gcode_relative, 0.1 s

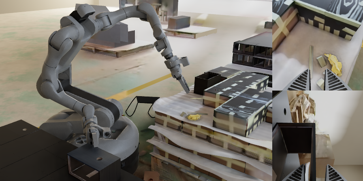R 346 -556 79, 54 -84 3, -2 3 100, 39. L 634 167 170, 50 7 -87, 13 -99 0, 28. Camera 970 -1732 861, -32 88 -34, 94 34 0

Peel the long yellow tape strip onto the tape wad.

T1 G91 G1 X-0.2 Y1.8 Z0.6 A0.0 B0.0 C0.0 S43.7
T2 G91 G1 X0.0 Y0.0 Z0.0 A0.0 B0.0 C0.0 S30.2
